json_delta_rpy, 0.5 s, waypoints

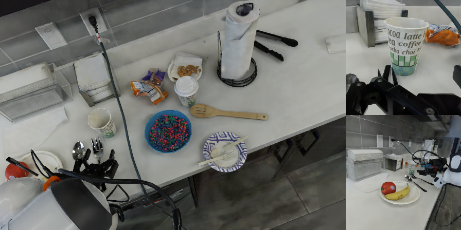R 530 137 74, 94 -30 -18, -30 -95 4, 88. Camera 95 -143 954, 50 0 -87, -21 -97 -12

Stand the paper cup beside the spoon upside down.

{"arm": {"position": {"x": 26.9, "y": 10.7, "z": -4.4}, "rotation": {"roll": 1.2, "pitch": -2.7, "yaw": 0.2}}}
